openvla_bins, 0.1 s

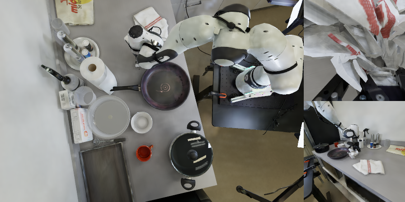R -83 -278 1205, -2 14 99, -10 98 -14, 43. Camera 1185, 0 -13 -99

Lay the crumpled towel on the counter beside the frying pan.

127 128 129 128 128 127 8
